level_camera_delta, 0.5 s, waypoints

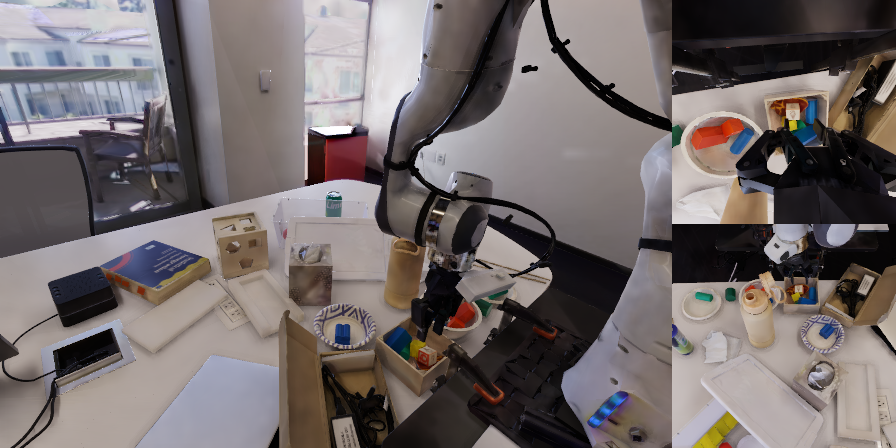R 223 543 551, -8 99 -15, -83 -15 -54, 47. Camera 641, 2 46 89, 100 -4 0

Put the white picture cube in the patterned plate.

R500547499500499499501
